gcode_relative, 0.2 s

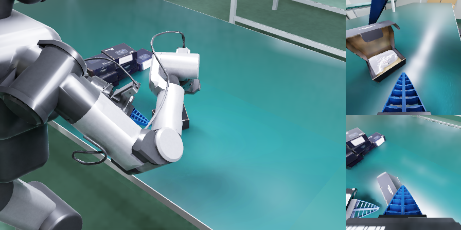R 496 -133 127, 55 39 -74, 57 -82 0, 0. L 387 -78 36, 44 -75 -49, -86 -51 0, 0. Camera -356 -857 878, 60 53 -60, 67 -75 0

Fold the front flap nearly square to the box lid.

T1 G91 G1 X-14.4 Y4.5 Z-17.9 A0.5 B-1.0 C1.9 S0.0
T2 G91 G1 X-1.2 Y-3.5 Z-3.3
